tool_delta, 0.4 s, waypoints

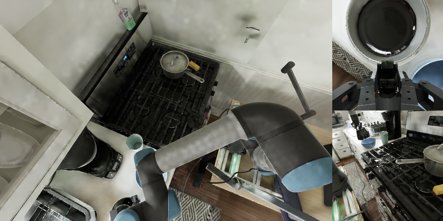R -110 808 -100, -1 100 0, -31 0 95, 27. Camera 967, 0 90 43, 100 0 0

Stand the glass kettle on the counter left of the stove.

R498499506500499500473
